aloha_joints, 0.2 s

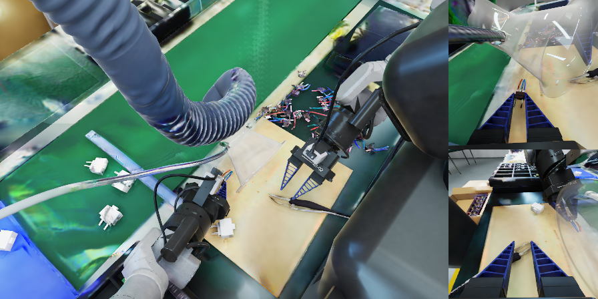R joints -57 -78 101 -113 -5 -21 -55, 221 -91 65, 3 87 -50, 100 -4 0, 36. L joints -63 52 -99 -87 42 -20 79, 379 -3 42, 25 -87 -42, -97 -22 -13, 25. Camera 117 275 844, 34 -39 -86, -75 -66 0
[-1.094, 0.908, -1.723, -1.516, 0.728, -0.351, 1.386, 0.24, -0.993, -1.354, 1.770, -1.977, -0.079, -0.368, -0.960, 0.35]

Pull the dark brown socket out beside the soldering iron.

[-1.070, 1.007, -1.716, -1.606, 0.736, -0.340, 1.401, 0.00, -0.993, -1.354, 1.770, -1.977, -0.079, -0.368, -0.960, 0.35]
